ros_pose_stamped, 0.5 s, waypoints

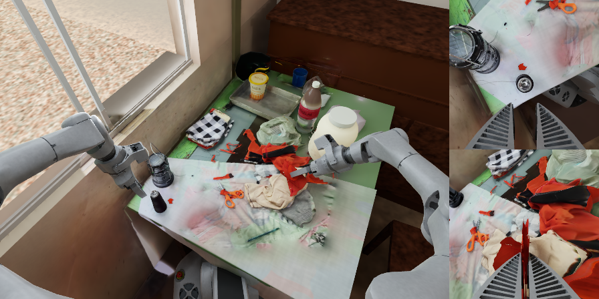R 593 -282 109, 28 55 -79, 43 -80 -41, 7. L 523 298 175, 6 -13 -99, -87 -50 1, 34. Camera -5 10 1025, 63 -2 -78, -6 -100 -2
right_pose: {position: {x: 0.5931, y: -0.2818, z: 0.1087}, orientation: {x: -0.929, y: -0.175, z: -0.197, w: 0.259}}
right_gripper: {position: 0.0074}
left_pose: {position: {x: 0.5231, y: 0.2977, z: 0.1753}, orientation: {x: 0.864, y: -0.499, z: 0.060, w: 0.042}}
left_gripper: {position: 0.0340}

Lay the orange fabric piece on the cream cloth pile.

right_pose: {position: {x: 0.5931, y: -0.2825, z: 0.1043}, orientation: {x: -0.929, y: -0.175, z: -0.191, w: 0.264}}
right_gripper: {position: 0.0319}
left_pose: {position: {x: 0.5232, y: 0.2975, z: 0.1753}, orientation: {x: 0.863, y: -0.499, z: 0.061, w: 0.043}}
left_gripper: {position: 0.0358}
